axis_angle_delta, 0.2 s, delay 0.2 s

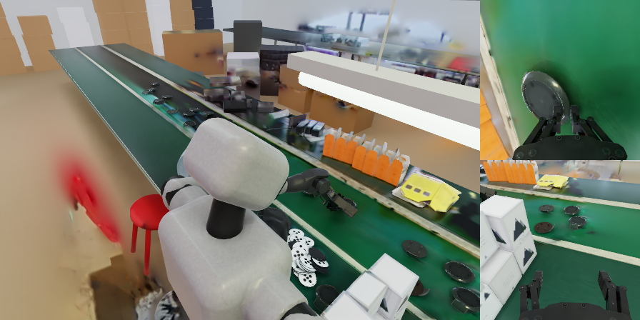R 259 -443 225, 90 34 -28, 35 -94 -1, 72. L 731 181 18, 64 -7 -76, -76 9 -65, 13. Camera -211 -349 868, 50 70 -52, 81 -58 0

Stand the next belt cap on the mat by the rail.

left position: -0.2 -0.1 2.2; rotation: -0.21 -0.09 0.97 0.2; gripper: 0.7
